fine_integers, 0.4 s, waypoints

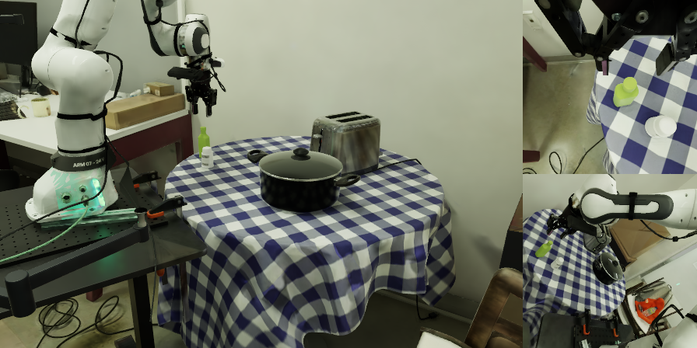R 487 346 167, 0 0 -100, 37 -93 0, 61. Camera -207 -1185 609, 49 79 -38, 85 -53 0
48730,34640,16718,30826,5905,-62,6132

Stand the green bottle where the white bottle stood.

48403,34192,11450,30843,5983,-81,6104
